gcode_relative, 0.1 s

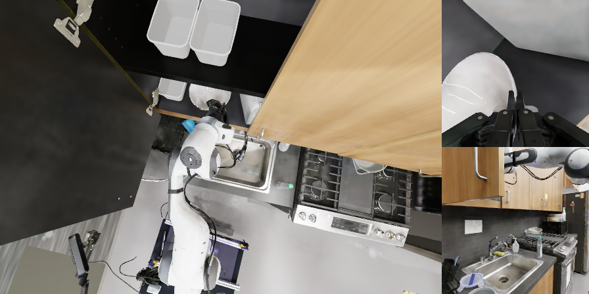R 765 70 657, 78 -7 -62, -49 -69 -54, 5. Camera 460 -4 1379, 18 5 -98, 27 -96 0

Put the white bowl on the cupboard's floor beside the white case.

G91 G1 X-0.1 Y0.1 Z-2.5 A0.0 B0.0 C0.0 S0.0
